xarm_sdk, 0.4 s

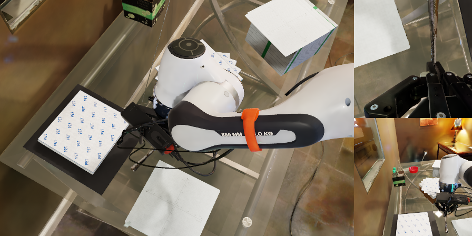R 460 194 25, -17 14 -98, 72 69 -2, 6. Camera 151 201 801, 45 -6 -89, -3 -100 6
arm.set_servo_cartesian([459.9, 194.3, 24.8, -178.8, -12.7, 133.8])
arm.set_gripper_position(53)

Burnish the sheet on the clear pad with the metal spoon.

arm.set_servo_cartesian([465.9, 195.8, 15.2, -180.0, -12.0, 135.2])
arm.set_gripper_position(1)
